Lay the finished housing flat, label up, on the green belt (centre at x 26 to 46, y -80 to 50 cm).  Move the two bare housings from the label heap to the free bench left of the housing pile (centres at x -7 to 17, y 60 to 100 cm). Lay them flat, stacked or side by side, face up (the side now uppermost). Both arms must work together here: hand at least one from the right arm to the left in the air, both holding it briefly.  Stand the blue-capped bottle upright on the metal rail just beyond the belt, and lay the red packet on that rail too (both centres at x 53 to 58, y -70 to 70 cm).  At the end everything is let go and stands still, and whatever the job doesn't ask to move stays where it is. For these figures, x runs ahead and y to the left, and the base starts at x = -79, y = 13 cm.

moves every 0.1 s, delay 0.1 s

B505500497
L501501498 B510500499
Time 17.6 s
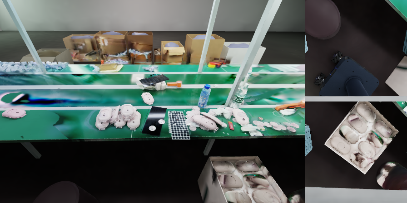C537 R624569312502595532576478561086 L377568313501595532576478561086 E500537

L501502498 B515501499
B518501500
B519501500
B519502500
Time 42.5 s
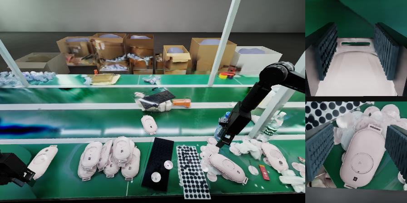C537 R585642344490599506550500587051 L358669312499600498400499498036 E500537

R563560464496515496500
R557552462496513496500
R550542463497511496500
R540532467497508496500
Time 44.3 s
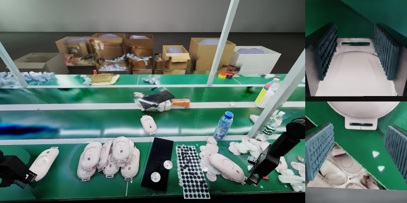C537 R617675322500600500570500572051 L358674312499600499400499498036 E500537

R501509499 L500511500
R501511500 L500513500
R501509500 L500510500
R501509500501500500500 L500510500
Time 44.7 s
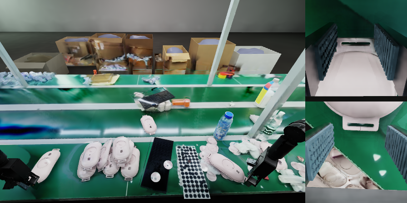C537 R618679322500600500570500571051 L358679312499600498400499498036 E500537

R500511500 L500513500
R501509500 L500511499
R500506499 L500507500
R500505499 L500505500
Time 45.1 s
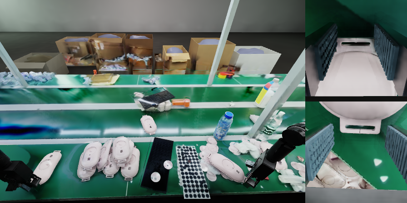C537 R618682322500600501570499572051 L358683312499600498400499498036 E500537

R500503500500500500469 L500503500500500500517
R500501500500500500469 L500501500500500500517
R500500500500500500477 L500500500500500500516
R500500500500500500485 L500501500500500500506
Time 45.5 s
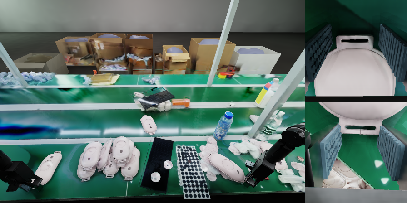C537 R618683322500600501570499572036 L358683312499600498400499498051 E500537

R500500500500500500485 L499501500
R500500500500500500485
hold
R500488500 L500488500
R500475500 L500475500
R482472501500496500490 L517470503501507500500
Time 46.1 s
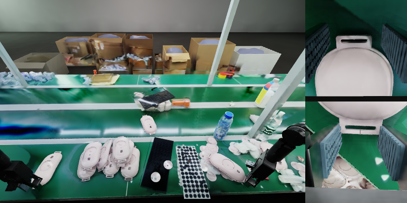C537 R618678321500600501570499572036 L357679312498600498400498498051 E500537

R464473501500493500490 L534469504501515499500
R457473501500491500490 L541469505500518499500
R458473501500491500490 L540470505500517500500
R457473501500491500490 L540469505501518500500
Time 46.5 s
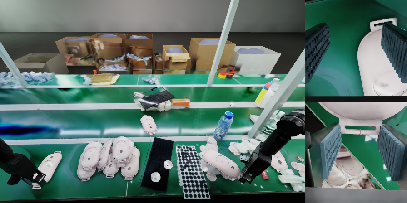C537 R602667321501600500561499579036 L373666313499600499402499521051 E500537

R457473501500491500490 L541469504500518500500
R457473500500491500490 L541469504500518500500
R457473500500491500490 L541469505501518499500
R457473501500490500490 L541470505500518499500
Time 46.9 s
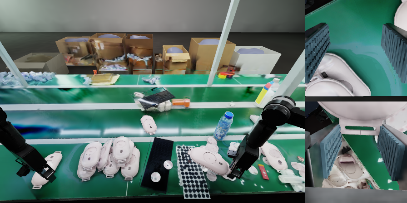C537 R584656321501600500551500586036 L390653315499600499411499546051 E500537

R457473501500490500490 L541470505500518500500
R457473500500491500490 L541469505501518500500
R457473500500491500490 L541469504500518500500
R457473500501491500490 L541469504500518500500
